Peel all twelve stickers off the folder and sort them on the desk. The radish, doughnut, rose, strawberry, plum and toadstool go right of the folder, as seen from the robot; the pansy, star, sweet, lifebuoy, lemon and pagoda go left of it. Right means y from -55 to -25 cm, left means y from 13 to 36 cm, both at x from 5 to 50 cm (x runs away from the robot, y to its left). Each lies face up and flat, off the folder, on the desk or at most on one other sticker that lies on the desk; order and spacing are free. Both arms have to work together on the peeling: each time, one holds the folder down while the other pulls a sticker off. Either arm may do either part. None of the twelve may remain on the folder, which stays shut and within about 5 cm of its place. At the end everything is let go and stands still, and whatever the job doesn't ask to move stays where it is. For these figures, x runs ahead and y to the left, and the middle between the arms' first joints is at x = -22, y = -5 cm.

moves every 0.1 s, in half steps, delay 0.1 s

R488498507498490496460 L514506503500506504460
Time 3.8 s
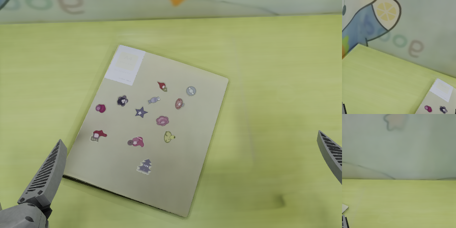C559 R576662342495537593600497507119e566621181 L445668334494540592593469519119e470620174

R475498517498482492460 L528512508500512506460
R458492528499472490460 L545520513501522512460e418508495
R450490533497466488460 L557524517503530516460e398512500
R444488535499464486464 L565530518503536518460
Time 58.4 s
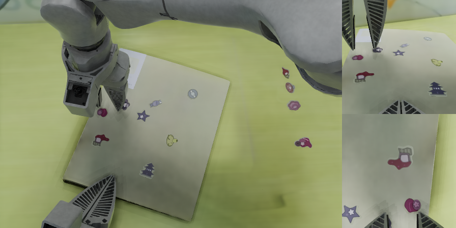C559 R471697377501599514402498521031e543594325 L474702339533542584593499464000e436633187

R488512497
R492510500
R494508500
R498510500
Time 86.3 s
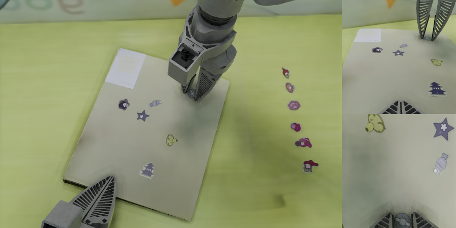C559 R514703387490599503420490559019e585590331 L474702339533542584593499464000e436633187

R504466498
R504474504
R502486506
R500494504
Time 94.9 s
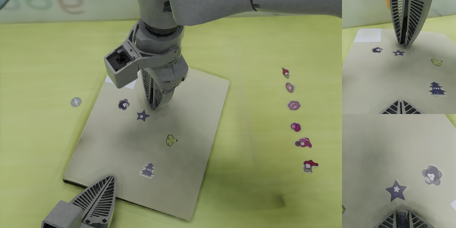C559 R495700380494600503444494583011e568593332 L474702339533542584593499464000e436633187

R500486506
R500492504
R500492504
R498492504
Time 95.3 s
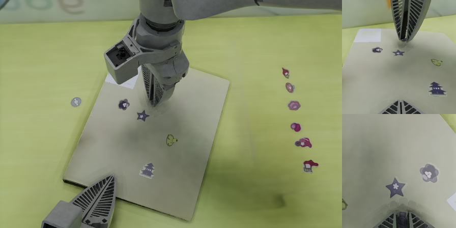C559 R495698380494600503444494583011e569592332 L474702339533542584593499464000e436633187

R498496502
hold
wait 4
R480496497502500502500
R458494494504500502500
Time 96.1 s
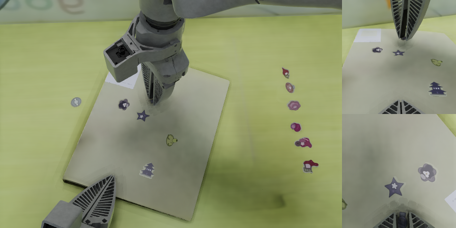C559 R495697380493600504445493583011e568591332 L474702339533542584593499464000e436633187

R438496490506500504500
R429498486506500506500
R439502484506500504500
R437504486506500504500
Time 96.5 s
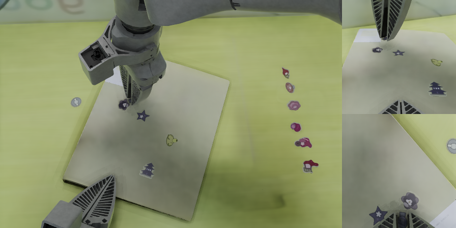C559 R482695379490599508446487583011e561592331 L474702339533542584593499464000e436633187

R429504486506500506500
R431506484506498506500
R433510482506498504500
R429512484506500504500
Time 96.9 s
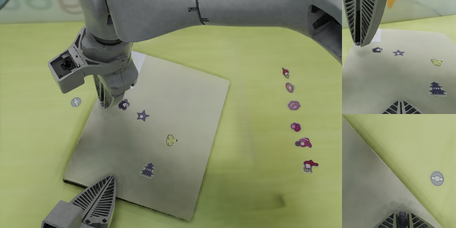C559 R470695377486598512446482582011e554594329 L474702339533542584593499464000e436633187

R431512486506500506500
R435522486508498506500
R441530489508498504500
R451528487506500504500e464542472
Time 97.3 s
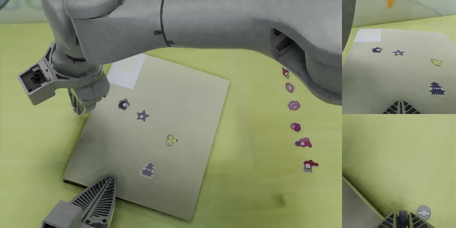C559 R455698375482597517447476581011e545600325 L474702339533542584593499464000e436633187

R469532490e477542477
R487542487
R494528492
R496512496502498500511
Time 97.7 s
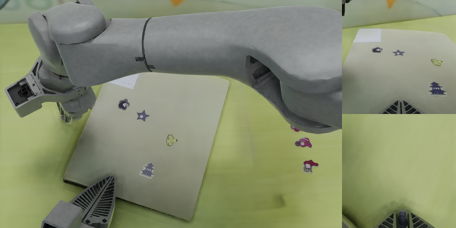C559 R451703373481596518448474582011e541605321 L474702339533542584593499464000e436633187

R498504500502498500511
R502496502502498498507
R504488502
R502470502
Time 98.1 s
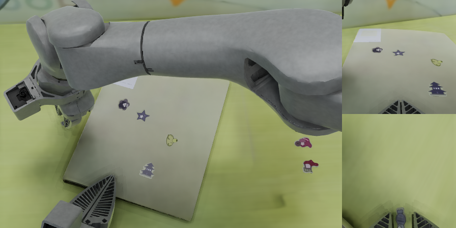C559 R450703373480596518448474581020e541605321 L474702339533542584593499464000e436633187

R502458504e510488509
R502472504e508496504
R506496502
R504504500
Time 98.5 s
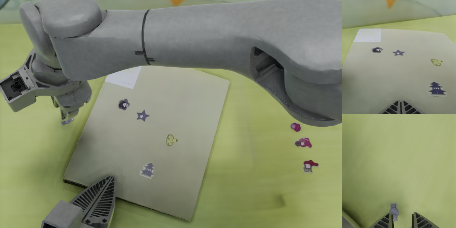C559 R450696373480596519447473581020e541603322 L474702339533542584593499464000e436633187

R502504500
R502504500
R502504500
hold
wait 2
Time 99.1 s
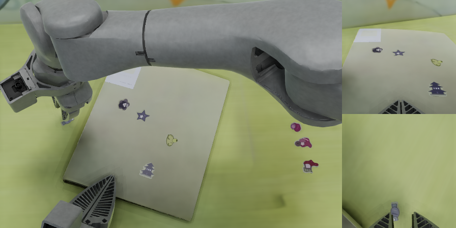C559 R450697373481596519447473581020e542603323 L474702339533542584593499464000e436633187

hold
R522494499498494498513
R542488498496490496513
R562484506496486492507
R572486506495482490500
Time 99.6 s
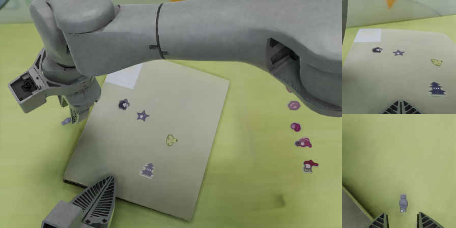C559 R456696372482597516443476578032e546601325 L474702339533542584593499464000e436633187

R564486508494484492500
R566488510496484492500
R572494508496482492500
R570496508496482492500
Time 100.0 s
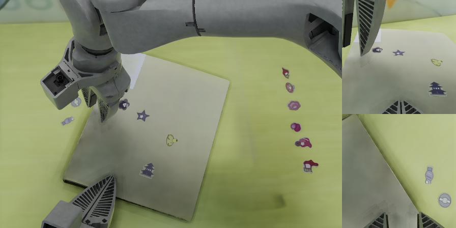C559 R472695372488599509430485570032e557596330 L474702339533542584593499464000e436633187

R564500508496484492500
R554504505496486492500
R544506505496488494500
R536504504496490496500
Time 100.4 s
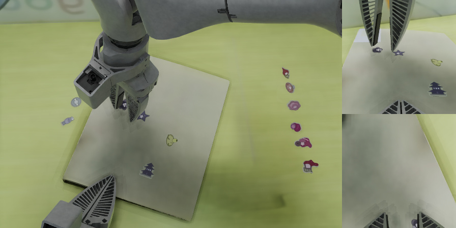C559 R483697373493600505423491563032e563594331 L474702339533542584593499464000e436633187

R524502505e510478505
R516506507500498498500e504478504
R504504508502496500500
R502508502
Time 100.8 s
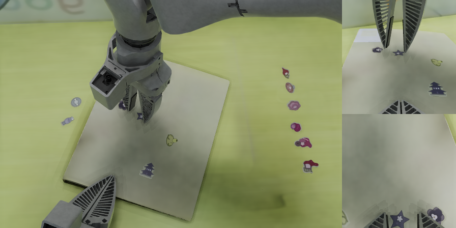C559 R487699373495600504421493560032e565592332 L474702339533542584593499464000e436633187

R504508502
R506510500498498500500
R502508500e494488500
R502506500e492486502
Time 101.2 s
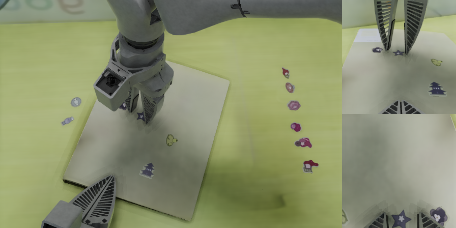C559 R489701373495600503420495560032e566592332 L474702339533542584593499464000e436633187

R492500504
R494504502
R494504500
R496504500
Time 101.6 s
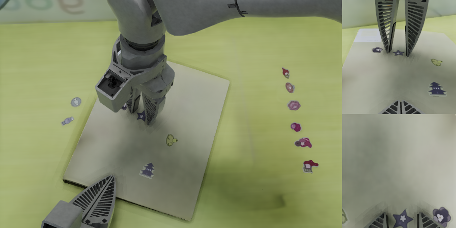C559 R489701374495600504420494559032e565591332 L474702339533542584593499464000e436633187

R496502500
R496502498
R496502498
R496502498
R496502498
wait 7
R496502498500500500495
R496502498500500500495
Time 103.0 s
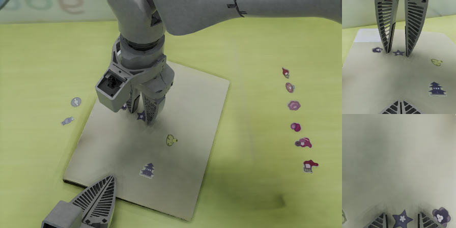C559 R488701374495600503420494559033e565591332 L474702339533542584593499464000e436633187

R496502498500500500493
R498502500500500500493
R498502500500500500495
R500498498500500500493
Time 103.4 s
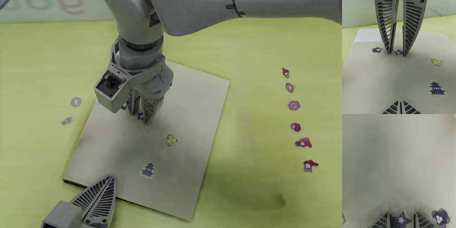C559 R488701374495600504420494559024e564591332 L474702339533542584593499464000e436633187

R500496498500500500495
R500496498500500500495
R502490498500500500507
R502484498
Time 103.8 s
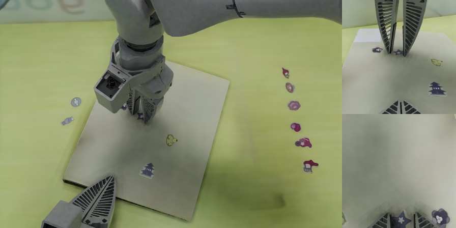C559 R488701374495600504420494559024e565591332 L474702339533542584593499464000e436633187

R502472500
R500464500
R498472502
R498486502
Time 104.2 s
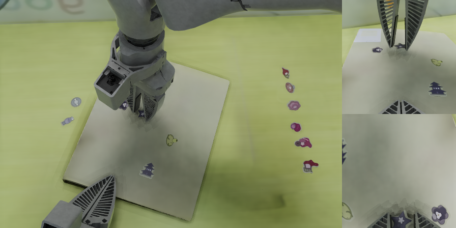C559 R489697373496600504419494559024e566588332 L474702339533542584593499464000e436633187

R498494502
R498494500
R498494500
R498496502
hold
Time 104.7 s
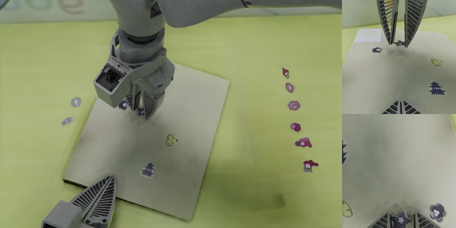C559 R489696373495600504420494559024e565588332 L474702339533542584593499464000e436633187

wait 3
R480496493502500502500
R461494488
R441496483504500504500
R431498480506500506500
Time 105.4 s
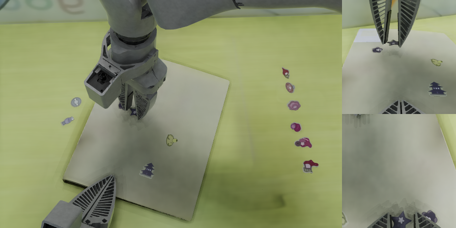C559 R484695372494600505420492559024e563588332 L474702339533542584593499464000e436633187

R441500481504500506500
R441504479504498506500
R433506480506500506500
R435506480506500504500
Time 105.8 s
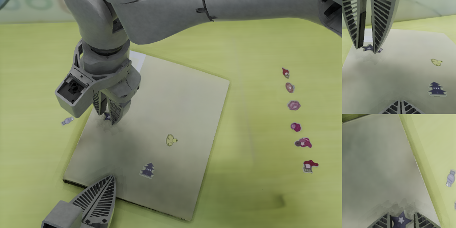C559 R469694368489599509420486559024e555589330 L474702339533542584593499464000e436633187

R435508480506500504500
R429512480506500506500
R435514480506498506500
R439524480506498506500
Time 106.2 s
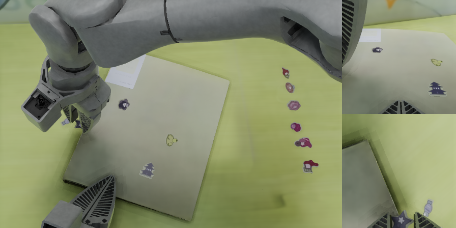C559 R456696364485598512421481558024e547593327 L474702339533542584593499464000e436633187

R443530483506500506500
R455528485
R473530490e481544481
R484534495502498502500e491546483
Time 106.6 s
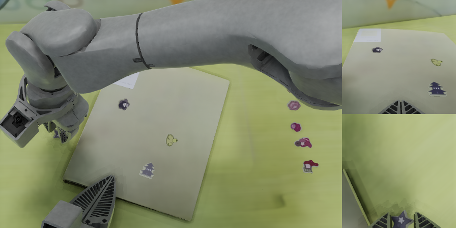C559 R447700363482597516422477558024e541598324 L474702339533542584593499464000e436633187

R495530490
R500512496500500500514
R500500502502500500511
R500492504502500500506
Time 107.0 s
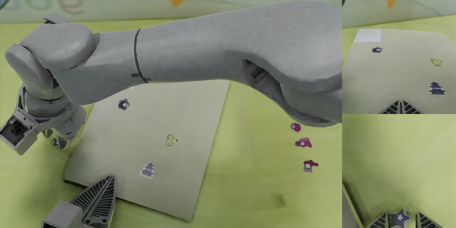C559 R447704361482597515422477558031e541602322 L474702339533542584593499464000e436633187

R498484504
R500468506
R502456504e510490507
R502470504e508498504
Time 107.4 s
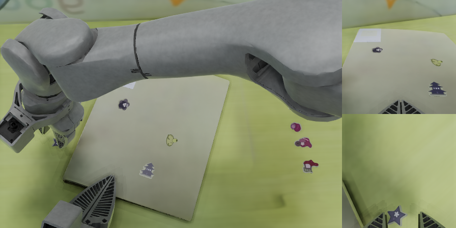C559 R446699361482597515422476557034e541600323 L474702339533542584593499464000e436633187

R506498504
R504506500
R502504502
R502504502
R502504502
hold
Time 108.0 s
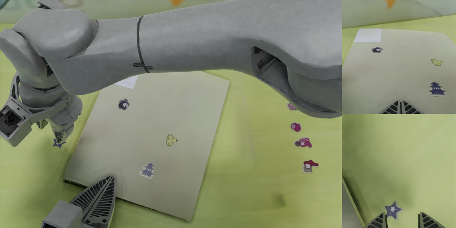C559 R446696362482597515422476558034e542600324 L474702339533542584593499464000e436633187

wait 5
R518494509498500498500
R537488520496500496500
R554484533496500494500
R560484538494500494500
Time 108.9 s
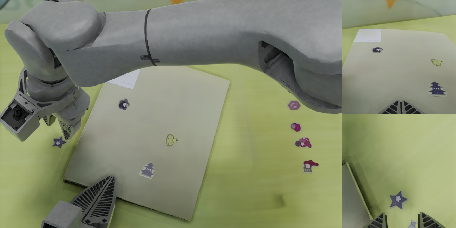C559 R453695365485598514421480558034e545599325 L474702339533542584593499464000e436633187

R556488533494500494500
R558492535494502494500
R560496536492502492500
R560496538492502492500
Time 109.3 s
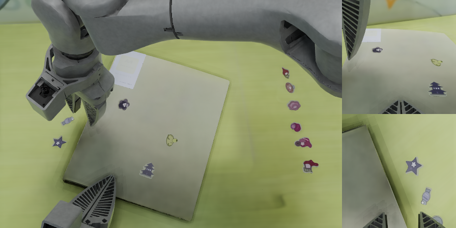C559 R465694372491599509420487559034e549597327 L474702339533542584593499464000e436633187

R552502533494500494500
R546506529494500496500e510490505
R539508522496502496500e506490504
R523498523498500498500
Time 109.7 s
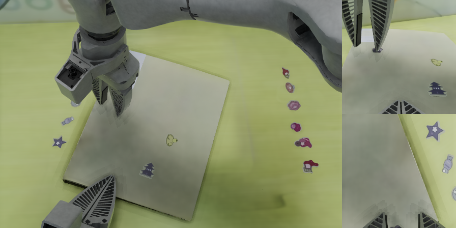C559 R476696377495600506420493559034e551597328 L474702339533542584593499464000e436633187

R511500513
R510508507
R508514502
R508514504498502498500
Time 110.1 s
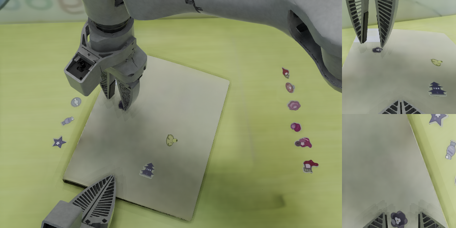C559 R478697379496600505419494559034e551597328 L474702339533542584593499464000e436633187

R506512506e490498497
R504512502e494494500
R494498504
R494500502
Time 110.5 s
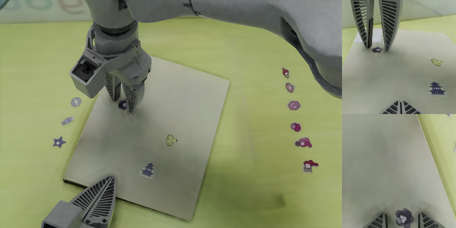C559 R480700380498600504420496560034e550597327 L474702339533542584593499464000e436633187

R496504502
R496506500
R496508498
R496504500
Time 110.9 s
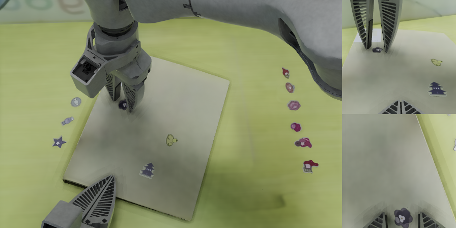C559 R479701380497600504420495560034e549598327 L474702339533542584593499464000e436633187

R496502500
R496502500
hold
hold
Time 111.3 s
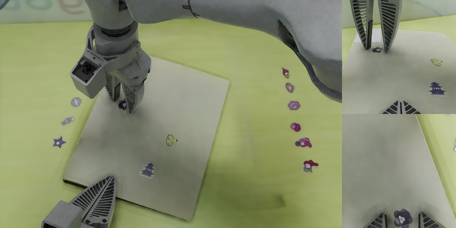C559 R479701380497600504420495560035e549598327 L474702339533542584593499464000e436633187

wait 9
R496502500
R496502500500500502495
R496502500500500502495
R496502500500500502493
R494498502500500502493
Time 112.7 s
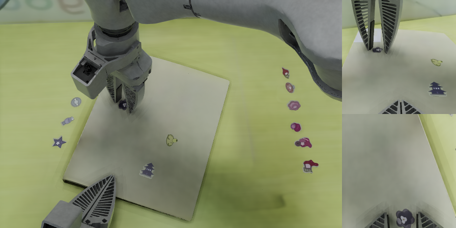C559 R480701380498600504420496559030e549598327 L474702339533542584593499464000e436633187

R494498500500500502495
R494496500500500502493
R498496500500500500493
R498498500500500500495
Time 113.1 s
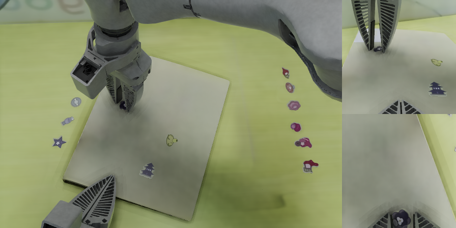C559 R480701380497600504420496559022e549598327 L474702339533542584593499464000e436633187

R496498500500500502493
R496498500500500502495
R496496502500500502495
R498490500500500500507
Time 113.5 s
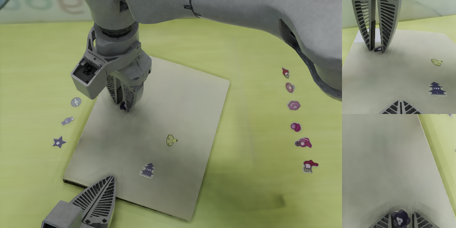C559 R480701380497600504420496559021e550598327 L474702339533542584593499464000e436633187

R498484500
R498472500
R498464498
R500474500e510472509
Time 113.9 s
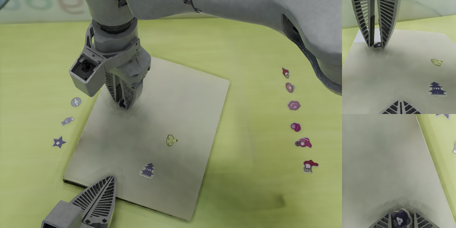C559 R479697380497600504419496559021e550596328 L474702339533542584593499464000e436633187

R500488502e506482504
R498494504
R496498500
hold
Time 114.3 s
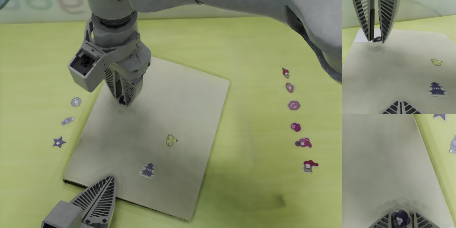C559 R480695380497600504420496559021e550593328 L474702339533542584593499464000e436633187

hold
R481496485502502504500
R466494472504502506500
R456494463504504506500
R446494457504504508500
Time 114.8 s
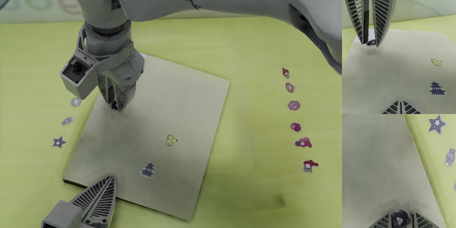C559 R475695376495600505420493560021e551591329 L474702339533542584593499464000e436633187

R448494459506504508500
R448496457506504508500
R447498455504504508500
R447500455504502506500
